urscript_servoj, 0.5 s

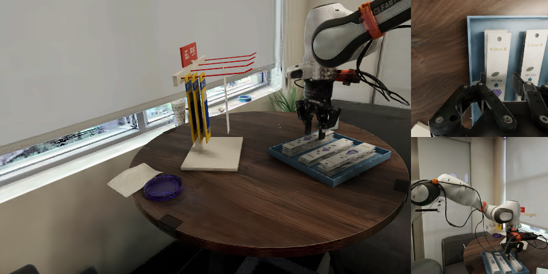R joints -13 15 3 -104 -2 120 -83, 616 -117 44, 0 0 -100, -96 28 -1, 47. Camera 302 626 386, 67 -63 -39, -71 -70 -9
servoj([-0.2354, 0.2636, 0.0550, -1.8209, -0.0272, 2.0939, -1.4450])
rq_move(118)

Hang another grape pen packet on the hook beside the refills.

servoj([-0.2343, 0.2691, 0.0531, -1.8106, -0.0278, 2.0898, -1.4407])
rq_move(119)
